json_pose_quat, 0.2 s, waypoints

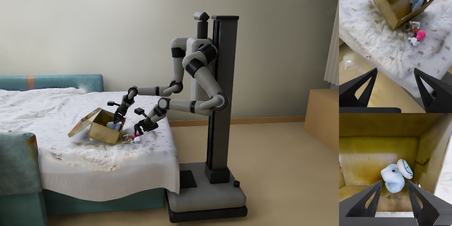R 550 -239 302, 52 -3 -85, -13 -99 -5, 61. L 389 129 366, 42 -45 -79, -73 -68 0, 89. Base. Camera 434 1678 1047, -12 -93 -34, -99 13 0
{"right": {"position": [0.550, -0.239, 0.302], "rotation": [0.006, -0.960, 0.071, -0.271], "gripper": 0.061}, "left": {"position": [0.389, 0.129, 0.366], "rotation": [0.130, 0.867, -0.378, 0.297], "gripper": 0.089}, "base": [0.000, 0.000, 0.000]}

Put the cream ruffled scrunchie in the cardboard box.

{"right": {"position": [0.526, -0.241, 0.344], "gripper": 0.063}, "left": {"position": [0.389, 0.129, 0.367], "rotation": [0.130, 0.867, -0.377, 0.298]}}
